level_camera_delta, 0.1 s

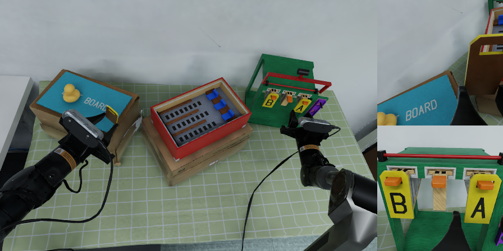R 427 677 458, 10 15 98, 99 0 -11, 45. L -151 559 328, 44 31 84, 77 36 -53, 33. Camera 849, 8 86 51, 100 -9 0

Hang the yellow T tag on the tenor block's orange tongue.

R479482482502492493499 L521491495508513506489
